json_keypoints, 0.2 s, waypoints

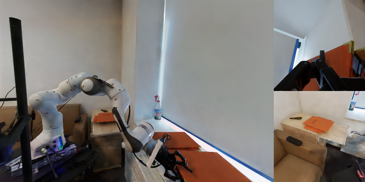R 198 -829 93, -15 -95 -28, -40 31 -86, 46. Camera -348 -858 546, 86 50 -11, 51 -86 3
{"arm": {"points": [216.4, -715.0, 125.8, 211.0, -839.2, 121.0, 185.1, -818.6, 64.3]}}

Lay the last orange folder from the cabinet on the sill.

{"arm": {"points": [209.6, -709.0, 127.6, 203.9, -832.7, 116.2, 174.3, -809.1, 62.7]}}
